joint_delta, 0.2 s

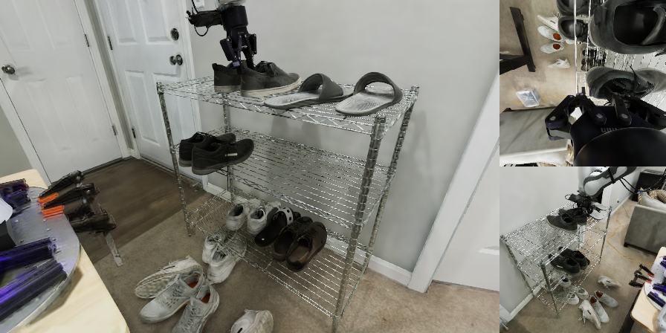R joints 8 25 -5 -97 -11 128 96, 690 1 227, 9 -19 -98, 99 10 7, 49. Camera 118 -570 316, 63 62 -47, 69 -72 -3

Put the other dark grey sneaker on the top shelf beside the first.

R511402501458500445500499
